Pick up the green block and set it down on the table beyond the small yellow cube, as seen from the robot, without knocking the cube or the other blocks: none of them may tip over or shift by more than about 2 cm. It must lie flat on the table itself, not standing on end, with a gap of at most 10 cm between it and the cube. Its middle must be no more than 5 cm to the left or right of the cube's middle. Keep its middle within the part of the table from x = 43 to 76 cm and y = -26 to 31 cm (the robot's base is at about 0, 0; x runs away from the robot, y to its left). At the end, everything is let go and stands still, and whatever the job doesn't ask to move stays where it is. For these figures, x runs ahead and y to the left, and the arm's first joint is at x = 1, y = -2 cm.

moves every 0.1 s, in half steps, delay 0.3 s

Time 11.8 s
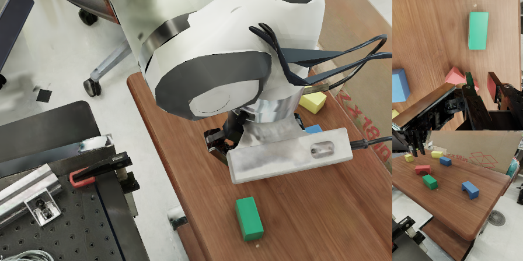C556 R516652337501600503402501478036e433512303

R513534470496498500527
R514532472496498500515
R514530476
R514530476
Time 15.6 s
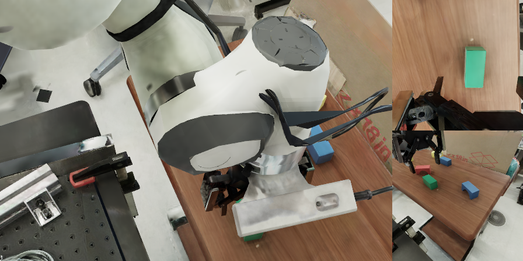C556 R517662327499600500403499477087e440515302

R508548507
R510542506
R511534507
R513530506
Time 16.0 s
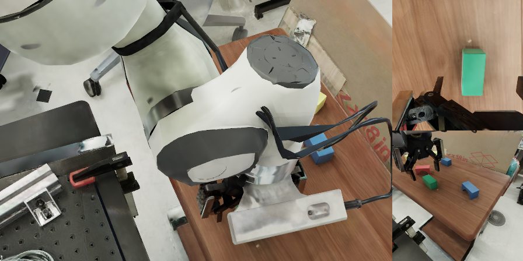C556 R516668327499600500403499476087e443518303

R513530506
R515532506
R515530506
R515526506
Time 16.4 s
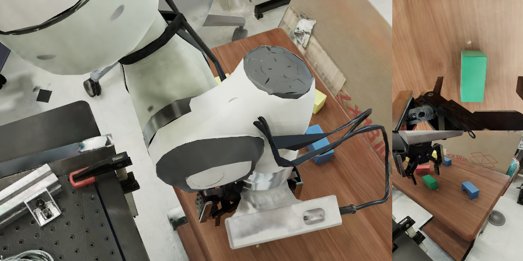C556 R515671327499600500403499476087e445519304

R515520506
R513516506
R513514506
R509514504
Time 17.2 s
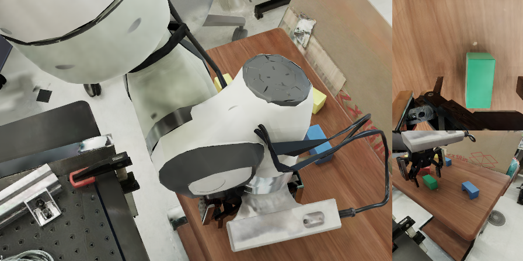C556 R517675328500600500403500477087e448521305

hold
hold
R497498499
R497498499
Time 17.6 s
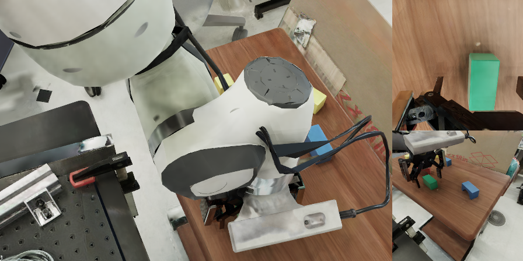C556 R517676328501600500403501477087e449522305

R497498499
R497498499
R497498499
R497498499
R497498499
R497498499
R497498499
R497498499
R497498499
R497498499
R497498499
R497498499
R497498499500500500460
R497498499500500500460
R497498499500500500460
R497498499500500500460
R496498498500500500460
R499498498500500500460
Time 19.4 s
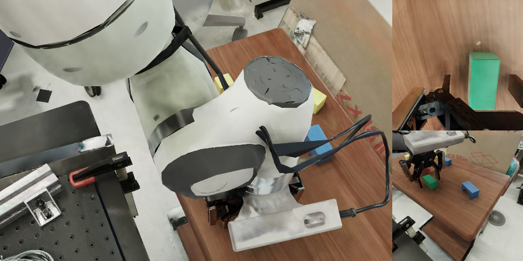C556 R517676328501600500403501477057e449522305

R499496498500500500462
R496496498500500500471
R496496498500500500471
R499496498500500500471
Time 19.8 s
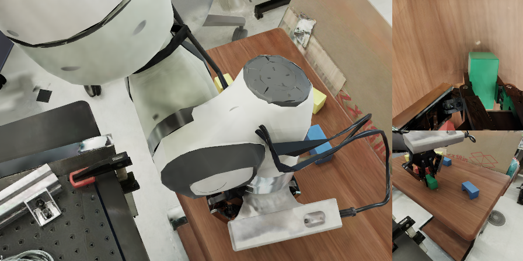C556 R517675328501600500403501477028e448522305

R499494498
R499494498
R499494498
R499494498
R500466500
R500440500
R502404515
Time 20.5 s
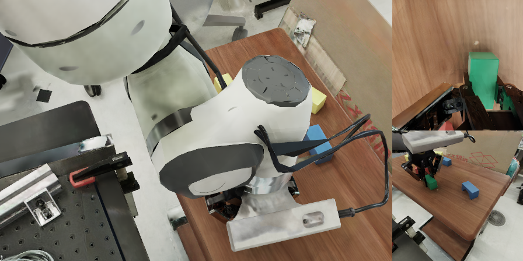C556 R517675328501600500403501477028e447521305

R499378531
R502392556
R503416574
R507446586
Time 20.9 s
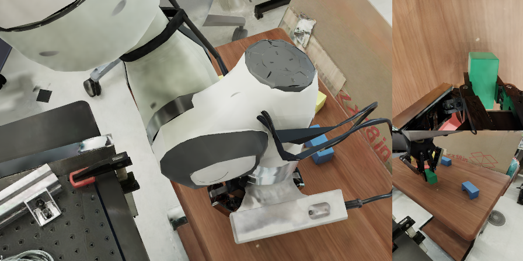C556 R518665330501600500403501477028e442517304

R513478596
R521498603
R527508604
R532516609
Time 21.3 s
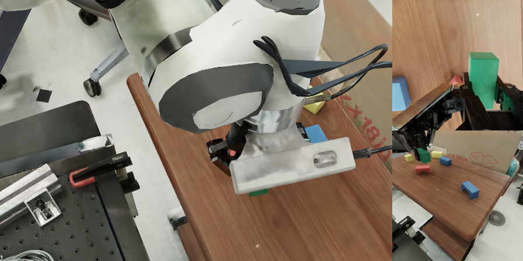C556 R518652340502600501403503477028e435513303

R534522609
R535526611
R536526613
R535526614
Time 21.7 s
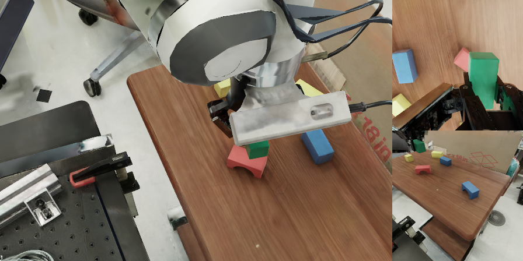C556 R519650354503600501403503477028e436514307

R535526614
R533526615
R534526616
R534526616
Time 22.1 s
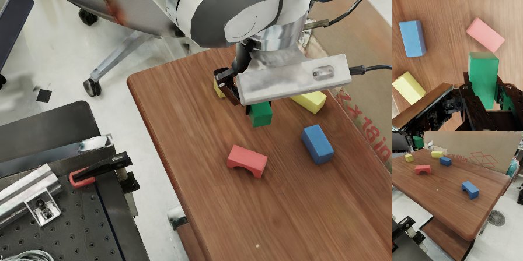C556 R521650368503600501403503477028e440518313

R531534616
R531544616
R529550612
R527574600
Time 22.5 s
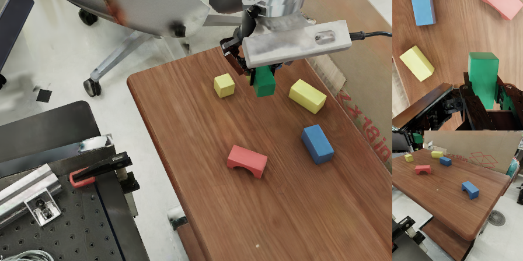C556 R524650382502600501403503478028e444523319

R525590585
R522596571
R520588555
R517578543
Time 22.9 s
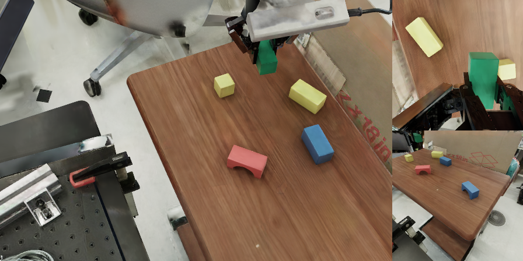C556 R526655395502600501403502478028e448530325

R515568535
R512560530
R511556528
R510552526
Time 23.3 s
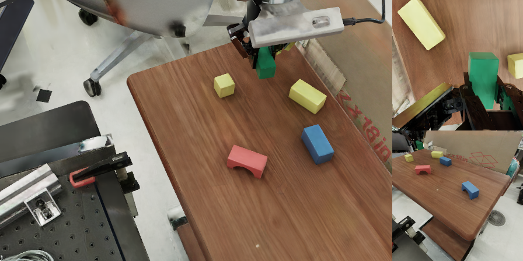C556 R527664399500600500403500478028e452537329

R509548525
R509546525
R509546525
R509548525
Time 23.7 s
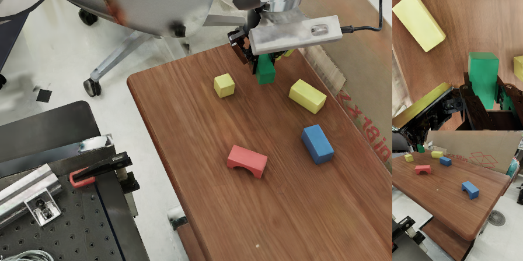C556 R527668399500600500403500478028e454539330

R508546523
R508540523
R508536523
R510532522
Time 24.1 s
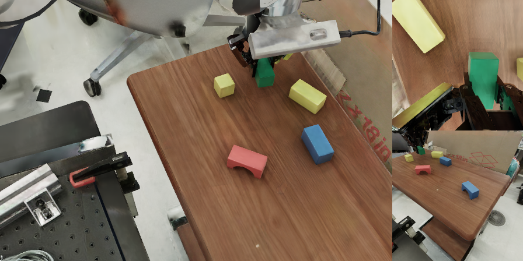C556 R527670399500600500403500478028e455541331

R510530522
R510530522
R509528520
R508522514
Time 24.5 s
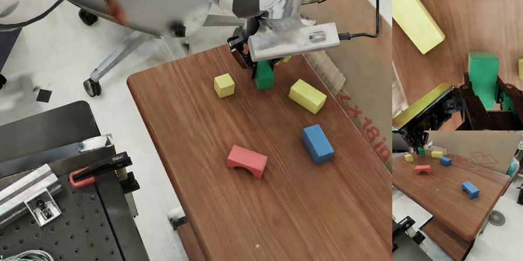C556 R527671400500600500403500478028e455542331

R507512508
R504502502
R502494499
R497494495
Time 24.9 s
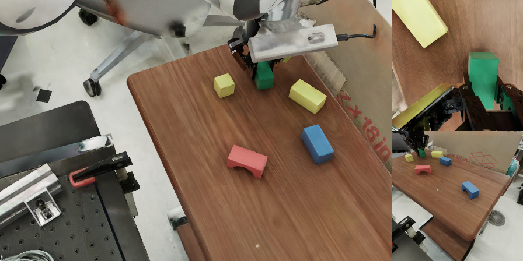C556 R528676402501600500403501477028e456545333

R495496496
R495496496
R494496497
R494496497
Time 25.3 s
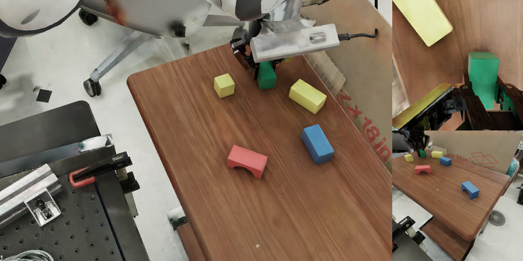C556 R529675402501600500403501477028e456546334

R494496497
R494496497
R494496497
R494496497
R494496497
R494496497
R494496497
R494496497
R496496498
R497496499
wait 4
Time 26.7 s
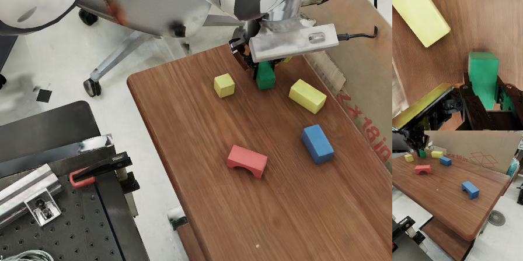C556 R528675402501600500403501477028e456545334

R500502500501500502520
R500502500501500502520
R500502500500500500520
R502500499500500500515
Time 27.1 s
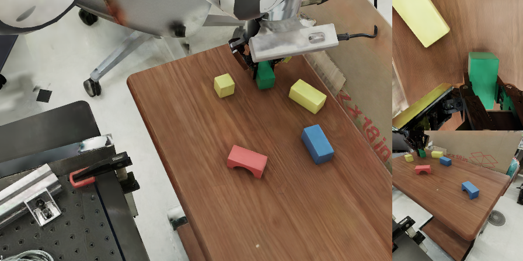C556 R528675402501600500403501477028e456545334

R501500502
hold
hold
hold
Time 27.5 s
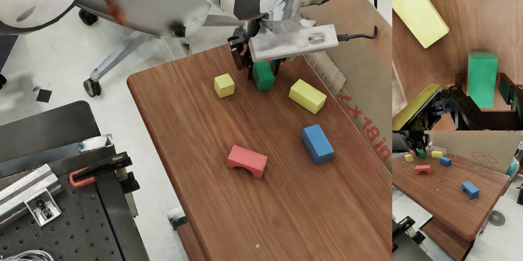C556 R528675402501600500403501478048e456545333

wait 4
R502462499
R502424499
R502382499500498500539
R500352500500498500539
R498386497500498500539
R495432496500498500527
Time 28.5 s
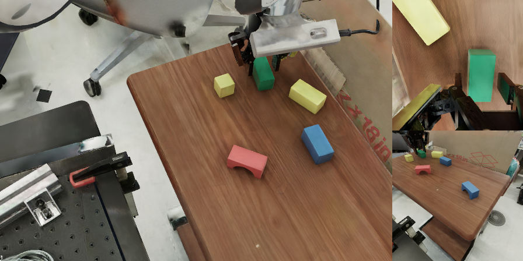C556 R528668402500600500403500478048e454542332

R493480495500498500515
R493510495
R494518497
R497514499
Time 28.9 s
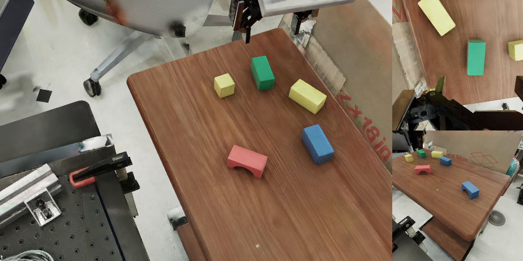C556 R529651403501600500403501478087e451535329

R502510503
R505506504
R506504506
R505504504
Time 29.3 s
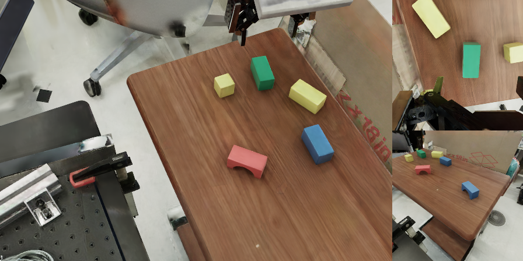C556 R527653401500600499403500477087e450534329

R504502502
R504502502
R504502500
hold
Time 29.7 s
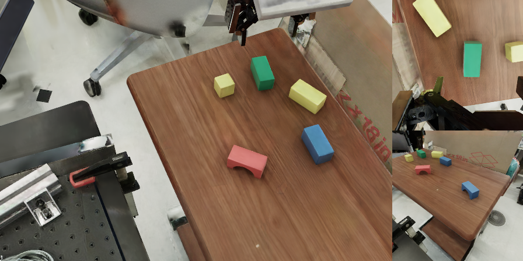C556 R528653402501600500403501477087e450534329

hold
hold
hold
hold
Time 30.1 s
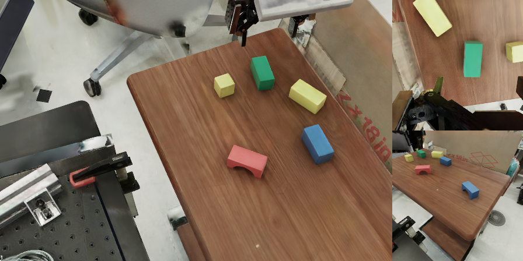C556 R528654402501600500403501477087e451534329

hold
hold
hold
hold
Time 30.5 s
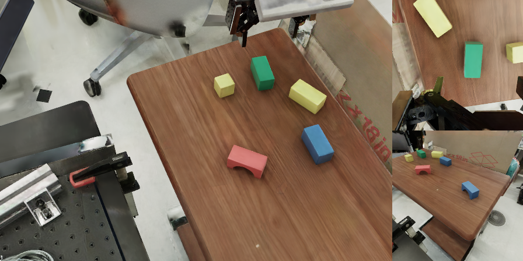C556 R528654402501600500403501477087e451534329

hold
hold
hold
hold
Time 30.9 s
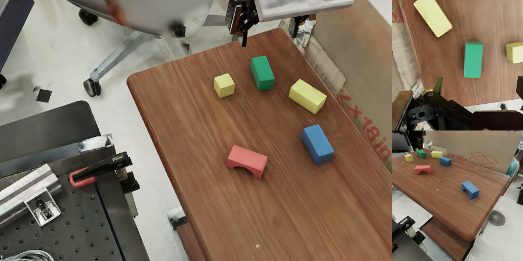C556 R528653402501600500403501477087e451534329

hold
hold
hold
hold
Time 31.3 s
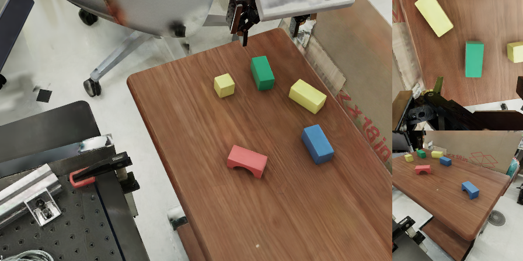C556 R528653402501600500403501477087e451534329

done
